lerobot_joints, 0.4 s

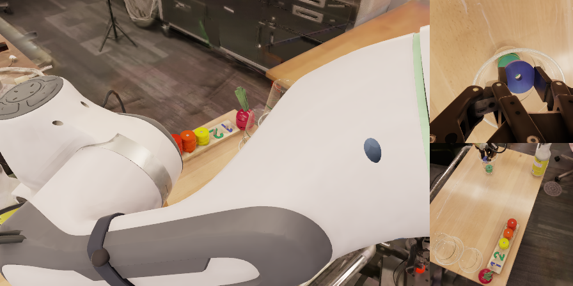R joints 55 41 -43 -92 29 118 -41, 632 234 95, -2 -4 -100, -72 69 -1, 35. Camera 378 400 620, 31 -65 -69, -90 -43 0
{"j1.pos": 55.1, "j2.pos": 40.7, "j3.pos": -42.8, "j4.pos": -92.4, "j5.pos": 29.2, "j6.pos": 118.2, "j7.pos": -41.4, "grip.pos": 40}

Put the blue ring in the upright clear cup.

{"j1.pos": 53.6, "j2.pos": 41.5, "j3.pos": -41.2, "j4.pos": -92.8, "j5.pos": 31.5, "j6.pos": 121.2, "j7.pos": -43.9, "grip.pos": 29}
